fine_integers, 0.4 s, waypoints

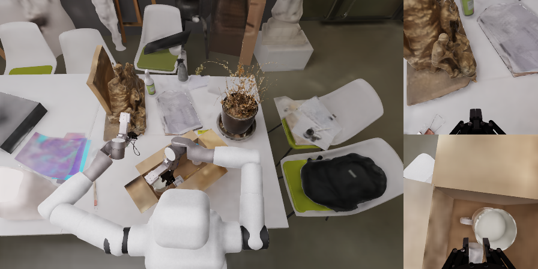R 297 122 184, -25 28 -93, 73 69 1, 21. L 571 318 227, 73 -2 -68, -11 -99 -9, 0. Camera -95 -42 1305, 52 -2 -86, -3 -100 1
29665,12191,18389,-10963,-25580,-2237,2149,57147,31755,22713,-28334,2196,-12406,0

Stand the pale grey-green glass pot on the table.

30273,11685,17812,-11097,-25803,-1991,2200,57156,31841,22619,-28341,2215,-12399,0
